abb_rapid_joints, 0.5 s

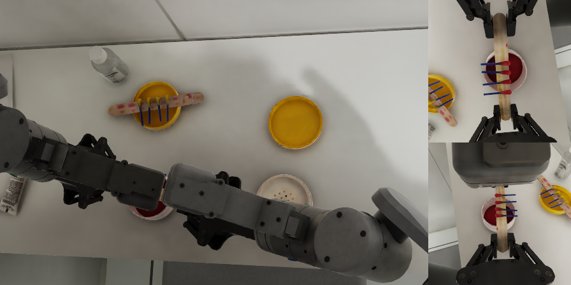R joints -17 48 -30 -127 12 23 31, 230 -7 50, 22 82 -54, 97 -25 0, 15. L joints -98 40 119 -126 -47 58 -32, 259 104 48, -2 -7 -100, -97 25 0, 15. Camera 154 -199 715, 22 23 -95, 4 -97 -23
T_ROB_R: MoveAbsJ [-16.7,48.5,-29.7,-127.2,12.0,22.7,31.4], vmax, fine, tool0;
T_ROB_R: g_MoveTo 15.5;
T_ROB_L: MoveAbsJ [-98.0,39.6,119.1,-126.0,-46.7,58.3,-31.6], vmax, fine, tool0;
T_ROB_L: g_MoveTo 15.4;

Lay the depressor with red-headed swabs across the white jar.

T_ROB_R: MoveAbsJ [-17.0,48.0,-30.3,-127.5,11.4,22.8,30.7], vmax, fine, tool0;
T_ROB_R: g_MoveTo 10.5;
T_ROB_L: MoveAbsJ [-99.9,39.9,121.2,-126.8,-48.2,57.4,-30.0], vmax, fine, tool0;
T_ROB_L: g_MoveTo 11.3;
